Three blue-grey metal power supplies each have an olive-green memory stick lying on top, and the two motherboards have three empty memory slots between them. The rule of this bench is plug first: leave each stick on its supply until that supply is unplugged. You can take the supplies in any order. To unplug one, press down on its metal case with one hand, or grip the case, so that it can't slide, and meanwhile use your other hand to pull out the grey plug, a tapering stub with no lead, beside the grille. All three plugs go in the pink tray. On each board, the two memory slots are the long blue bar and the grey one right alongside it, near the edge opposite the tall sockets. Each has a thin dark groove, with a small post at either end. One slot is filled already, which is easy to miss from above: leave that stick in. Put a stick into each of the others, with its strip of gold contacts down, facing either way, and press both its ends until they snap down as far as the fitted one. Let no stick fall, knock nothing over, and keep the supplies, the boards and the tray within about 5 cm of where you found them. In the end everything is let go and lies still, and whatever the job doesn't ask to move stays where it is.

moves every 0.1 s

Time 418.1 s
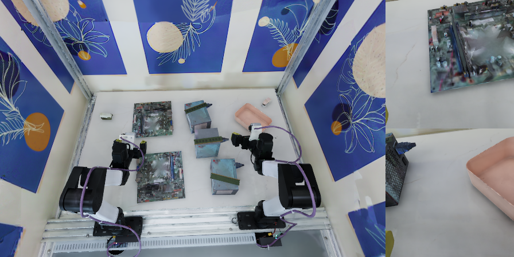C559 R562728382474541587596519520093 L425733373501543590600508495093

R506497486492503505460 L513491492499504500460
R512494472484506510460 L526481484498508500460
R514490453476510517473 L542470473498513499460
R513490440470513523493 L550464467498516499460
R504499432464513528500 L552472460495518499460
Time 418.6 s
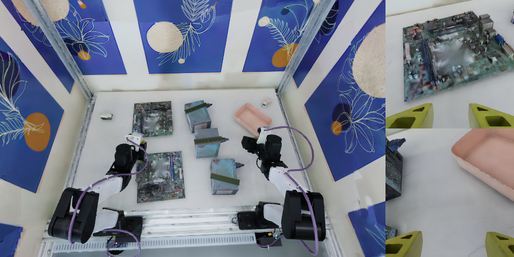C559 R569723370478553582594533503047 L440722367516541590598508480015

R496506428460514530500 L551481457491519500477
R489508427459515532500 L551483458489520501495
R485507427459517532500 L554478462490520501500
R483503432460520532500 L559470468492521500500
R482498437461521531500 L561468471493521499500
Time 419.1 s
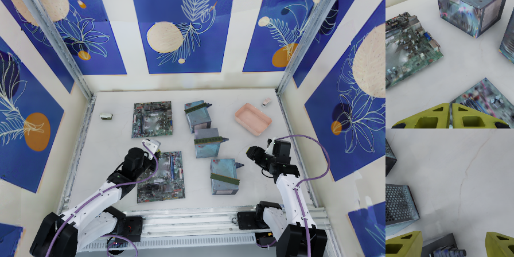C559 R568723348473577558576554464047 L463715352540550577587507451000

R481494445462523529500 L562470477494520499500
R481491451462524528500 L565473481494519499500
R481490462462526526500 L569481488494518500500
R482491470461526525500 L571485491494516500500
R483495483459528522500 L572490494496515499500
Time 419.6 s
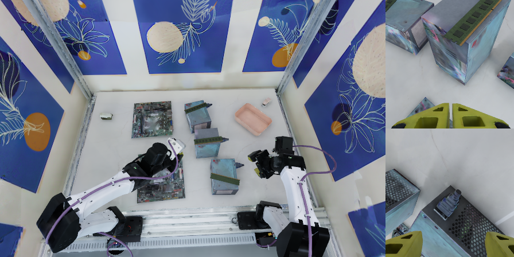C559 R565721336465588533544546423047 L490709345557556560571504429000

R484496492459528520500 L574491495497514498500
R483503506460529516500 L574497496498512498500
R482510515460529513500 L575499498499511496500
R479520513468523509500 L575504497499510495500
R477526507476518507500 L574506498500510494500
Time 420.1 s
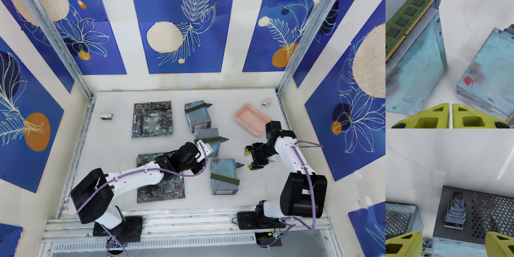C559 R562727342460592504514511402047 L515716343562563547558503419000

R482515500486512505500 L562511499500508495500
R488506499493508504500 L551516500499506496500
R492501495494505504500 L533505502500503495500
R492501493495503504500 L523494504501501494500
R492501491494502504500 L517483504502500492500
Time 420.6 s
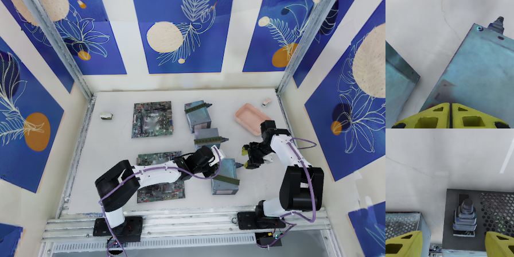C559 R559730345460592502505504400047 L528728341562567540552502415000

R492501491495501504500 L517480504502500492500
R493501491495501503500 L516481504502500492500
R495501492495500503500 L515482504502501493500
R497500493496500502500 L513485503502501494500
R499500494497500501500 L509491501501501496500
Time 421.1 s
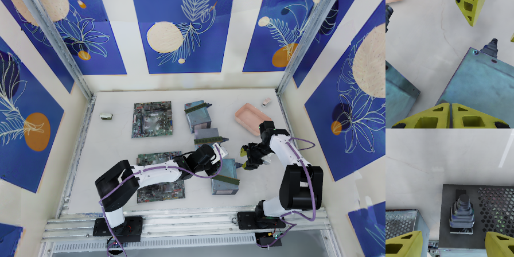C559 R557731344457590500504502400047 L531723343566562541552501415000

R500499495 L504498500
R501499496 L501502499
R501499497 L500503500
R501499498 L500502500
hold
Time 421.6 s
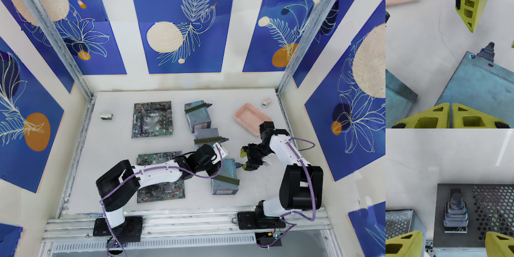C559 R557731342457590498504499400047 L532723342568561541552500414000

hold
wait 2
R498504500 L499504499499500501500
R495508499 L499508498499500502500
R493511500 L498512498498499503500
R492512505503500499500 L498515498498499504500
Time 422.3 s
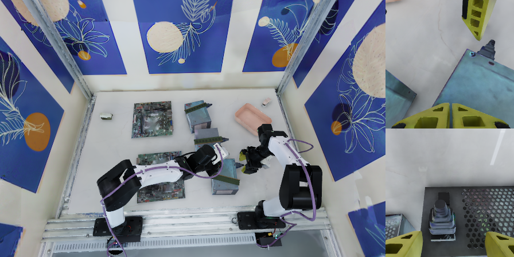C559 R556733339457590494504495400047 L532724342567562540552500414000

R495508510505500499500 L498511498499500503500
R495508512506501499500 L498510499499500503500
R496508513505501499500 L497509499
R495509511505501499500 L497510499499499503500
R496509512505501499500 L497511499499499503500
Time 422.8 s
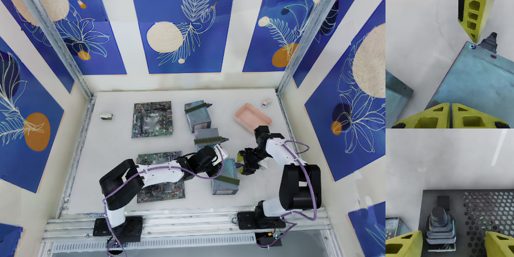C559 R554736339457590495504496400047 L532727342566564539552500414000

R496511511504501499500 L497511499499499503500
R496511511504501500500 L497511499499499503500
R496510512504500500500 L497509500499499503500
R497508511504500499500 L497507500
R498505511504500500500 L497505500
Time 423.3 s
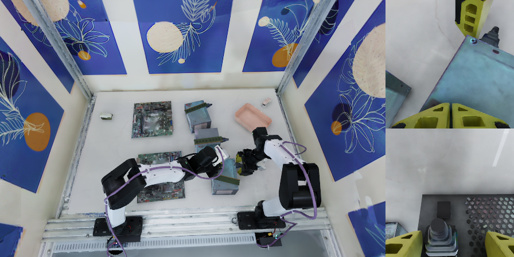C559 R553739339457590495504497400047 L533729342565565539552500414000

R498504510503501500500 L496505500
R499504509503501500500 L496505500
R499503509503501500500 L497505500
R499503508 L497505499
R499502506 L497505499
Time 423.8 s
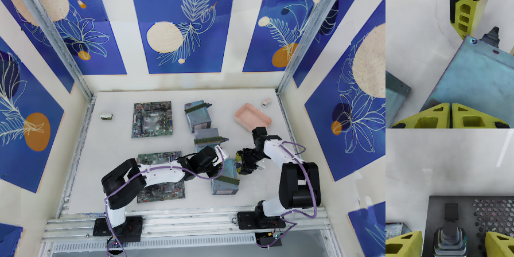C559 R553739341457590498503499400047 L533729342565565539552500414000

R499501503 L497505499
L497505499
L497505499
L497505499
L497505499
L497505499
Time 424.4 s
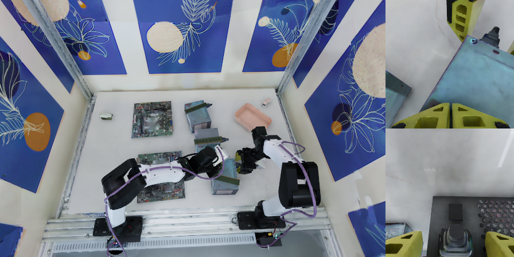C559 R552740342457590499503500400047 L533729342565565539552500414000

R500500499500499499460 L489523494496500507500
R500500499500499499460 L480542489493500513500
R501500499500500499474 L471557484490500518500
R501500500500500500478 L462573478487500523500
R502500500500500496478 L460575478487500524500
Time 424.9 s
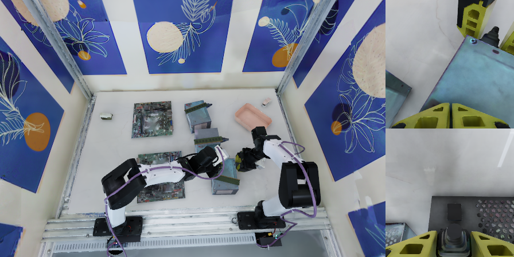C559 R552740342457590499503500400024 L533729342565565539552500415000

R503500500500500492478 L457578478486499525500
R505501500500500486490 L455579478486499526500
R508501500500500480490 L454580479486499526500
R510502500500500476490 L453580479486498526500
R512502500500500474490 L453580479486498527500
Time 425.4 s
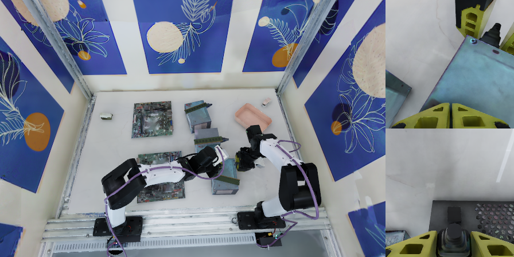C559 R553739342472596499504500400024 L533729342565565539552500415000

R513503500500500473490 L453580479486498527500
R514505500500500473490 L453580479486498527500
R515506500500501473490 L453580479486499527500
R516506500500502473490 L453580479487499527500
R516507499499502480490 L454579479487499526500
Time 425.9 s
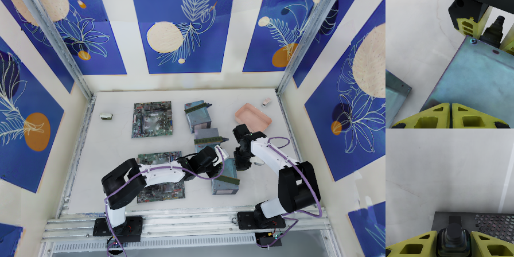C559 R554738342498600502504502400024 L533729342565565540553500415000

R517508499498501486490 L456578478486500526500
R517509498497500490490 L467561482489500520500
R518509498497500490490 L479544487492501514500
R519509498497500490490 L490521493496501507500
R519509498497500490490 L501497500501501499500
R519509498497500490490 L502486500502501497500
R518509497497499490490 L501477499502501496500
R518509497497499490490 L501478499502501496500
R518509497497499490490 L501478499502501496500
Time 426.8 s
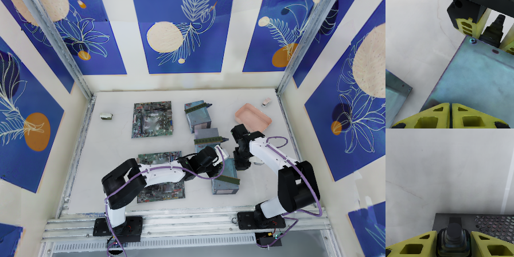C559 R554738342500600502504502400024 L533729342564565540553500415000

R518509497497499490490 L501478499503501496500
R518509497497499490490 L501479499503501496500
R518509497497499490490 L501479499503501496500
R518509497497499490490 L501479499502501496500
R518509497497499490490 L501479499502501496500
R518509497497499490490 L502480500503501495500
R518509497497499490490 L503483501503501495500
